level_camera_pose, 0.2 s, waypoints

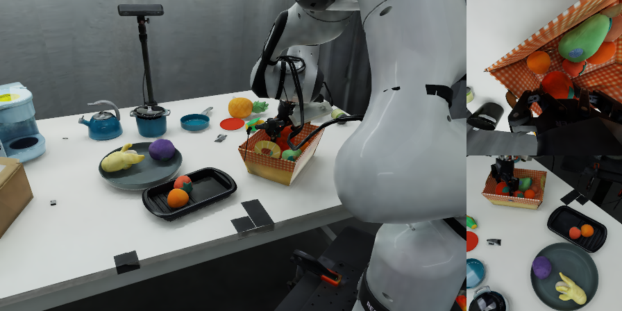R 162 541 1038, -9 97 25, -86 5 -51, 73. Camera 602, 0 50 86, 100 0 0
R541635510491597525414505449073

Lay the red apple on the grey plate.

R540616509491597523414504449032
